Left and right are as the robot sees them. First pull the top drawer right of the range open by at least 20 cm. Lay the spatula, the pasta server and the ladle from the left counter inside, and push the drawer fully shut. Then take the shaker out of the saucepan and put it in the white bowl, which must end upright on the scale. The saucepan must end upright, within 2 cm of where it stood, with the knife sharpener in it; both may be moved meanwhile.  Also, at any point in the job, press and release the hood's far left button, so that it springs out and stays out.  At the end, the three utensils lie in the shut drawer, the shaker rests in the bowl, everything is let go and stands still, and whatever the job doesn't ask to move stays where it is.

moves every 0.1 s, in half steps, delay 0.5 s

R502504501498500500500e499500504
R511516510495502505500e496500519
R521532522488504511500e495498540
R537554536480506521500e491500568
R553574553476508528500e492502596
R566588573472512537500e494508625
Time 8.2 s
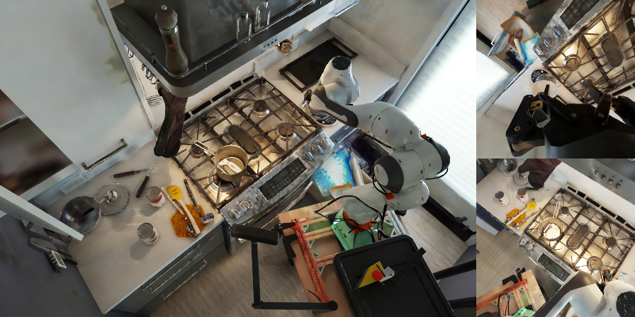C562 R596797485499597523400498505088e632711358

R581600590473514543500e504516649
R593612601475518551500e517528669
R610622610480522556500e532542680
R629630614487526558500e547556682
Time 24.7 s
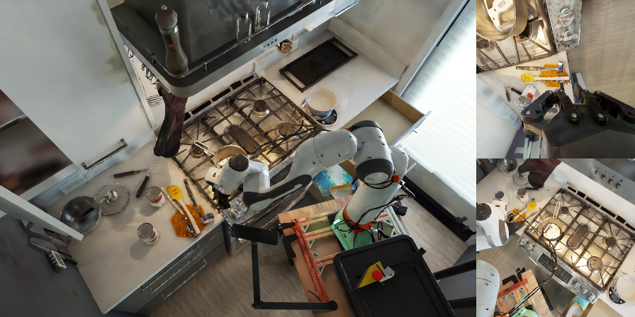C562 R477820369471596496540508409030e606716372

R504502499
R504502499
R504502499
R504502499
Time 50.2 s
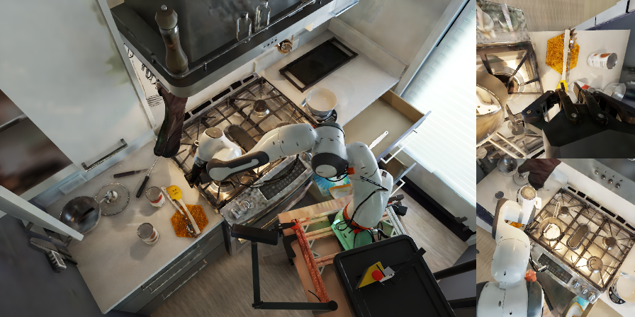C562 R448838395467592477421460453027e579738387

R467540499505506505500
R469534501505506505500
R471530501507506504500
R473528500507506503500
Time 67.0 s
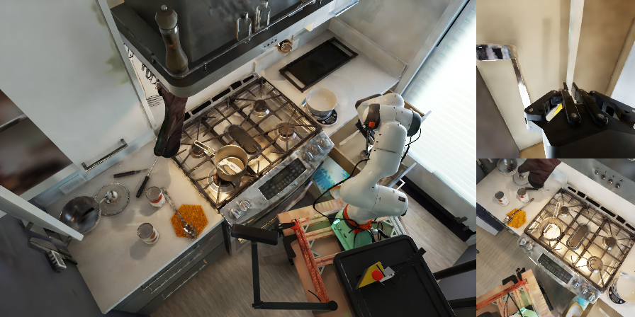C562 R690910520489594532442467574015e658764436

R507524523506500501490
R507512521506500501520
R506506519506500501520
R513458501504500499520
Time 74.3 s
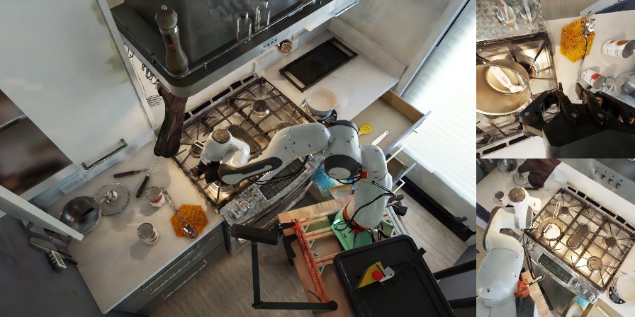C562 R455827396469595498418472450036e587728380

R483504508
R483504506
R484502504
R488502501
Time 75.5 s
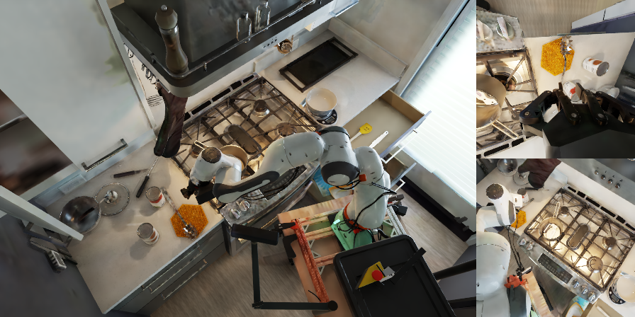C562 R448825379467594494422469445036e583730377

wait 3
R489526496499500496500
R475552491501500494500
R467560489501500494500
R454576486503500493500
R445582484502502491500
R448572488503502493500
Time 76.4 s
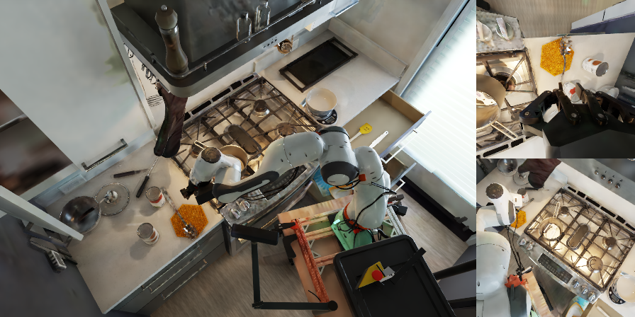C562 R448825379467594494422470445036e582731377

R443574486503502493500
R444572488503500493500
R444568490503500493500
R455550494
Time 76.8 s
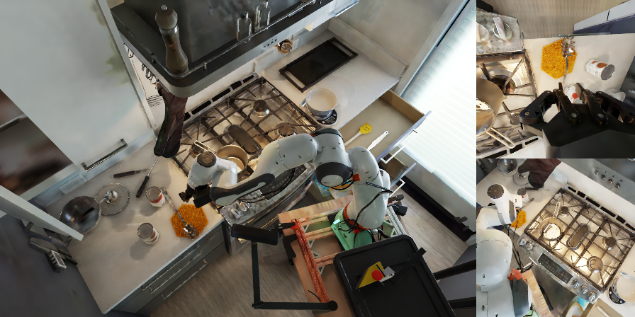C562 R445835377472596494421473445036e577736377

R458542495
R464536494503500497500
R466532494
R468530493
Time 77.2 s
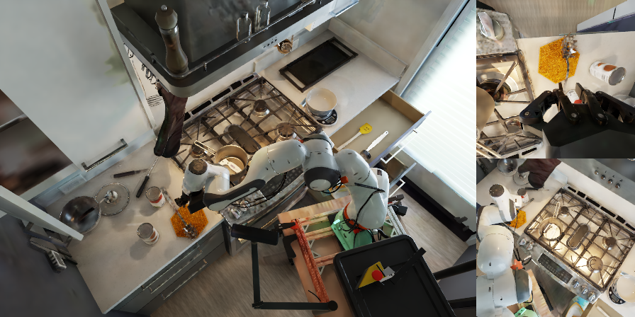C562 R440845375476597495419477446036e570745377

R472528492504500499500
R474524494
R476522495504500499500
R476520493
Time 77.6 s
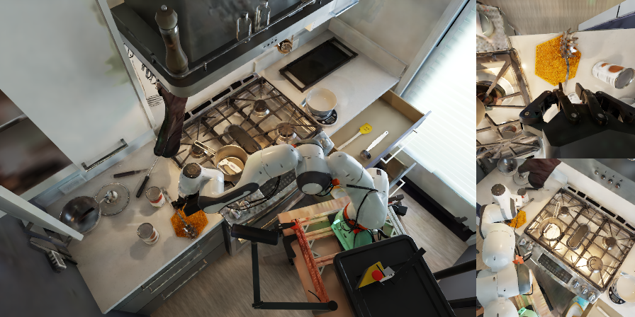C562 R436851375478597495419479446036e565752377

R478520493503500497500
R480516494
R483512496
R485508495
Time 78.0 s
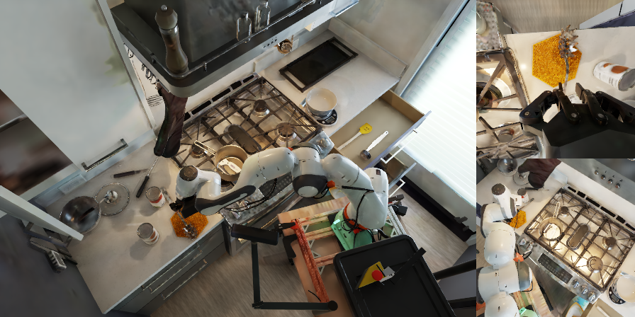C562 R434854374479598495418479446036e563756376

R487504497
R489504496
R490502494
R495502495
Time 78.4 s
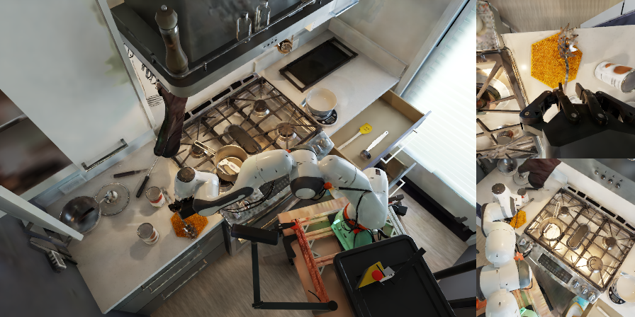C562 R433856374480598495418481447036e561759376

R497502497
hold
hold
hold
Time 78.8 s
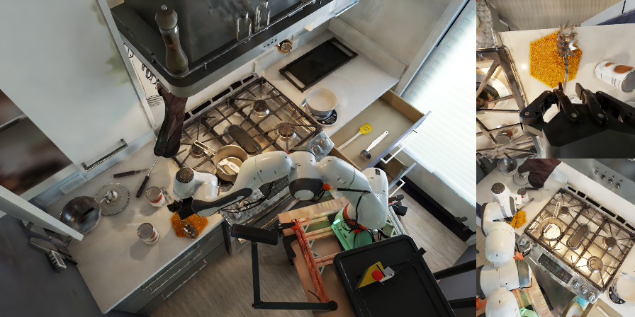C562 R432857374480598496418481446036e561761375

hold
hold
hold
R496528499
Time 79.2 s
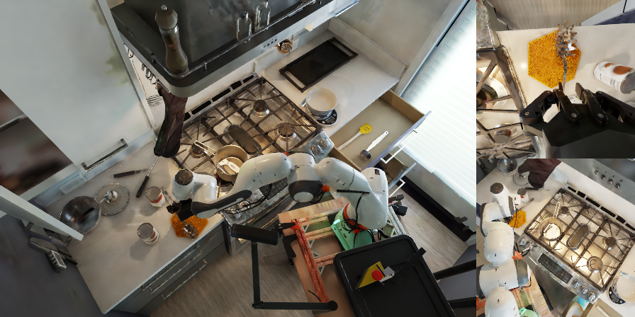C562 R431857373480598497418482446036e560761374

R489558498
R485570497
R477586497
R470590497
R467574498501498506500
R467556498502498508500
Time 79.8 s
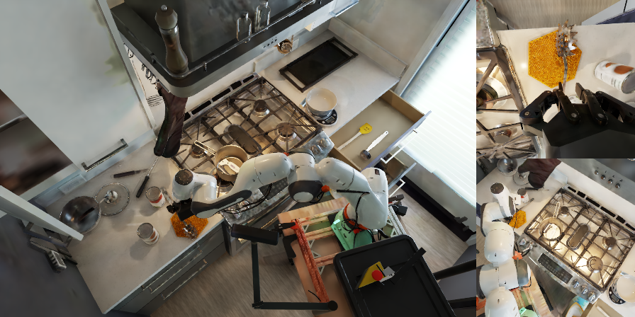C562 R431859373481598497418482446036e559763374

R469532499502498510500
R471514501502498510500
R476504502502498508500
R480502503504498507500
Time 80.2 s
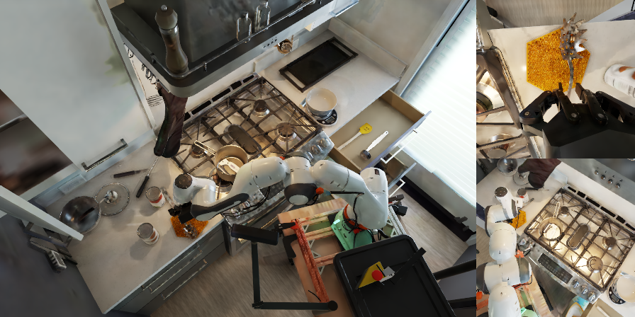C562 R431872373483599496417484447036e557771374

R482502502504498507465
R486504501503496505465
R486502501503496505468
R486502501503498505478
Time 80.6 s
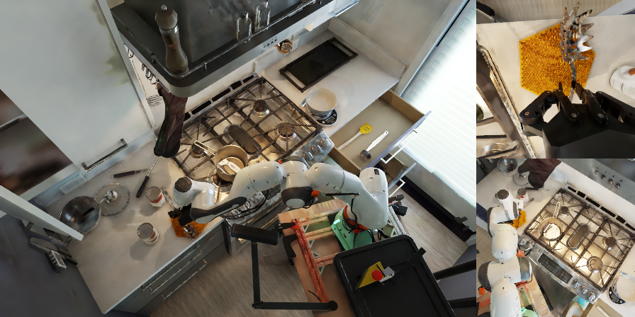C562 R429876373482598496417483447036e556776373

R488502503503498505487
R488502503501498506490
R502460508501498506490
R517418512501498504490
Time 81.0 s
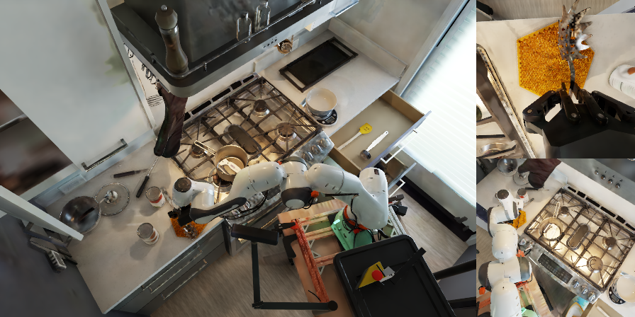C562 R429876372482598496417483447013e555777373

R543384525
R570358537
R593352548
R592390534499498494490
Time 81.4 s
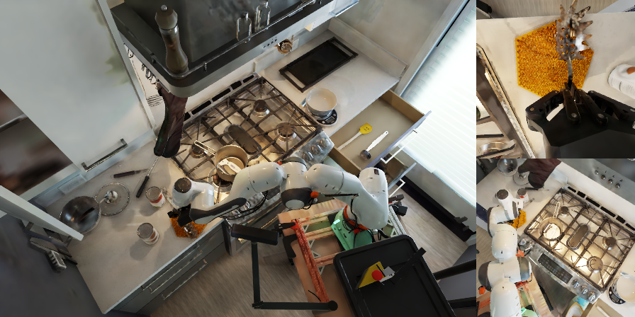C562 R427876373480598497418481446010e556776373

R604400531496498493490
R611404527496498491490
R618392532494498493490
R624378537494498493490
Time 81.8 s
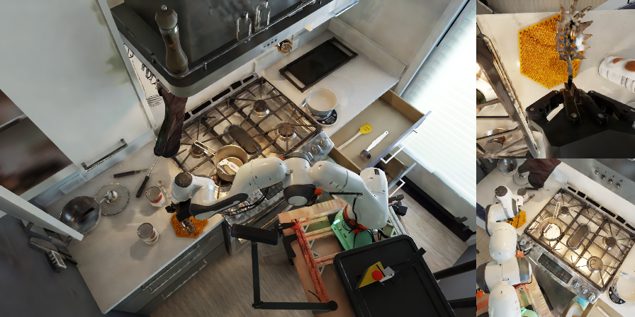C562 R427860378476597499418479446010e559767375

R608406522494496493490
R612406521496496491490
R593440503496496491490
R578464492494498491490
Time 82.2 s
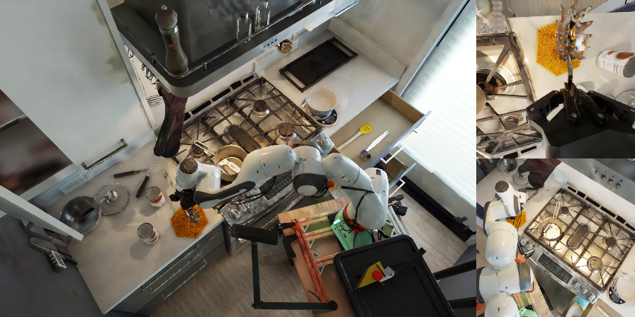C562 R435846386477597499418480446010e566752378

R564484485494498491490
R555494481494498491490
R549496480494498491490
R545494483494498493490
